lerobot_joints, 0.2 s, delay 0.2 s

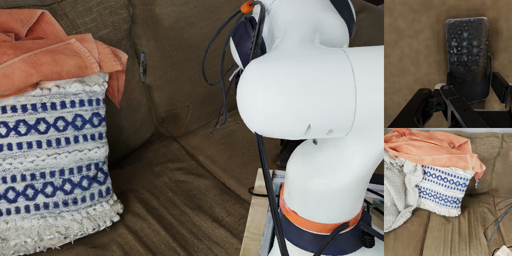R joints -69 90 -21 -58 35 144 6, 691 73 178, 3 -1 -100, 25 97 0, 53. Camera -668 27 1193, 79 19 -58, 24 -97 0
{"j1.pos": -69.3, "j2.pos": 89.7, "j3.pos": -20.8, "j4.pos": -58.2, "j5.pos": 35.1, "j6.pos": 143.5, "j7.pos": 5.6, "grip.pos": 60}

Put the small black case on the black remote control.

{"j1.pos": -69.9, "j2.pos": 90.6, "j3.pos": -20.9, "j4.pos": -56.6, "j5.pos": 35.0, "j6.pos": 143.2, "j7.pos": 6.0, "grip.pos": 15}
